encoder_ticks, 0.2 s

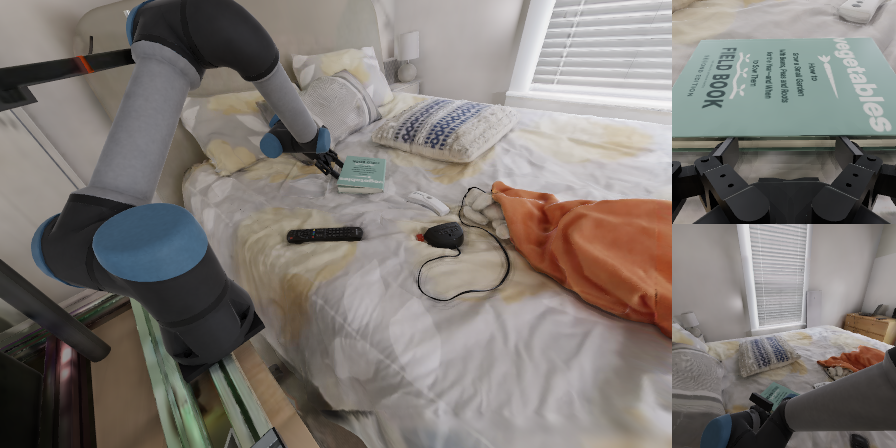R joints -146 -36 88 -147 -134 82, 602 362 31, 45 -54 -71, -77 -64 1, 85. Camera 35 -384 502, 45 65 -61, 77 -63 -12
389,1636,3048,376,518,2979,85

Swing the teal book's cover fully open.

377,1607,3053,386,520,2964,85
